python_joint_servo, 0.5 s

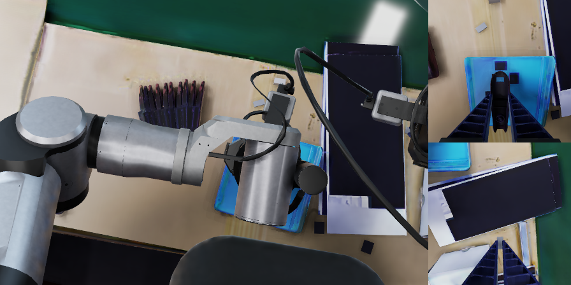R joints -43 -58 35 -99 -66 83 -134, 399 -253 105, 10 17 -98, 99 -12 8, 9. L joints -65 21 -73 -98 44 87 6, 318 -30 58, 26 -3 -97, -12 -99 0, 27. Camera 125 22 1117, 20 3 -98, 16 -99 0
right.servo_j([-0.749, -1.010, 0.616, -1.719, -1.146, 1.449, -2.339])
right.gripper.move(0.009)
left.servo_j([-1.141, 0.367, -1.271, -1.709, 0.767, 1.524, 0.113])
left.gripper.move(0.027)

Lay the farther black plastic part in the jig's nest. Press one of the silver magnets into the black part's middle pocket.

right.servo_j([-0.749, -1.011, 0.616, -1.718, -1.146, 1.449, -2.340])
right.gripper.move(0.001)
left.servo_j([-1.127, 0.338, -1.300, -1.656, 0.744, 1.490, 0.112])
left.gripper.move(0.016)
